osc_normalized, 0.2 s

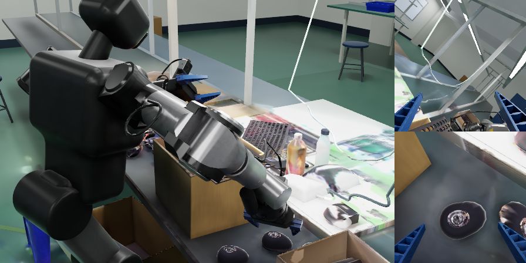R 288 -436 77, 55 20 -81, 34 -94 1, 100. L 394 -90 412, 37 -89 26, -71 -9 70, 100. Camera -689 -1035 844, 68 63 -38, 68 -73 0

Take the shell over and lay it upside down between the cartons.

done
